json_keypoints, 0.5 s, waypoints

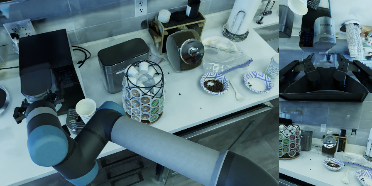R 394 633 402, 79 40 -47, -45 89 1, 62. Camera -23 344 982, 58 -4 -81, -6 -100 0
{"arm": {"points": [299.9, 585.5, 459.0, 412.6, 596.7, 401.9, 376.0, 669.8, 402.6]}}

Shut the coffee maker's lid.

{"done": true}
